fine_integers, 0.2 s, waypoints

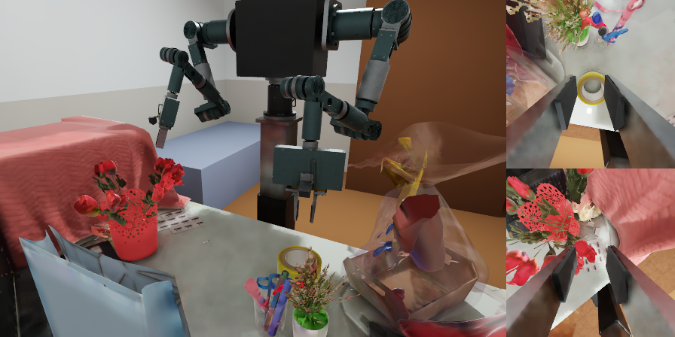R 481 -230 306, 29 -18 -94, -66 -75 -6, 31. L 574 321 234, 14 3 -99, 26 -97 1, 28. Base. Head 0 58. Camera 1158 529 569, -81 -48 -34, -51 86 0
48129,-23005,30607,28316,-10935,5152,3101,57412,32132,23395,-30939,-4118,-2163,2844,0,0,0,0,10116

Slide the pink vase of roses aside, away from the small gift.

48128,-23006,30612,28325,-10918,5157,3016,57410,32118,23394,-30930,-4121,-2173,2829,962,-60,0,0,10110
